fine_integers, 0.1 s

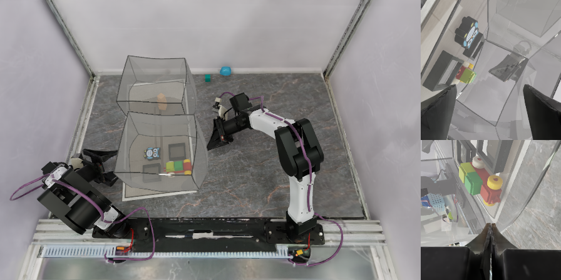R 300 5 86, -15 84 -51, 27 -46 -84, 0. L 216 332 105, 76 -50 -41, 50 5 86, 78. Camera -167 -24 966, 49 2 -87, 3 -100 -1
29952,466,8590,-20746,-3843,-44,0,21594,33207,10494,16035,12326,4216,7810

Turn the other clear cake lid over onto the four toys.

28690,3416,9340,-19541,-4949,-242,0,21039,31285,9838,15043,12070,3238,7830
